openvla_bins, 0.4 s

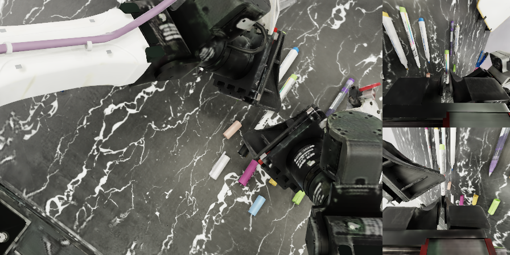R 93 14 691, -27 -50 82, 62 56 55, 10. L 115 -41 702, 72 17 68, 63 28 -73, 9. Camera 760, -2 -19 -98

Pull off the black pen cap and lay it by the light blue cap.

111 153 121 111 115 115 0 145 107 134 142 135 111 0
